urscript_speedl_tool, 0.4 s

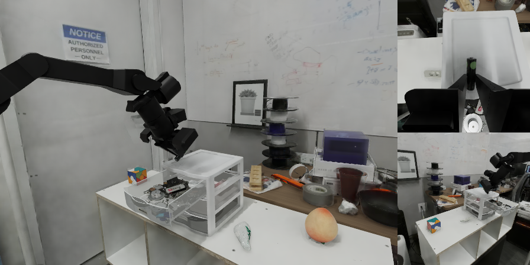R -67 181 611, 36 84 40, 75 0 -66, 12. Camera 390, -1 19 98, 100 4 0

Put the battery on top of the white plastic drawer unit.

speedl(in_tool([-0.003, 0.000, 0.029, -0.02, -0.01, 0.04]), a=5)
rq_move(232)
